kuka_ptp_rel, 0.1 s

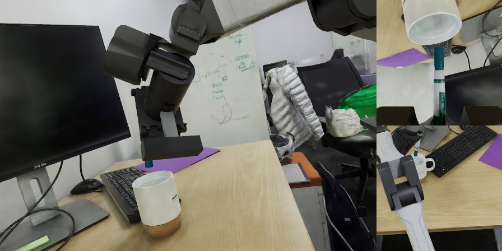R joints 16 149 137 -45 52 -115, 614 15 251, 54 -66 -52, 83 52 21, 16. Camera 438 516 286, 19 -97 -15, -97 -15 -21

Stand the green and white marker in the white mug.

PTP_REL {A1 0.11, A2 0.85, A3 -2.02, A4 2.60, A5 0.05, A6 0.12}
GRIP(0.0)
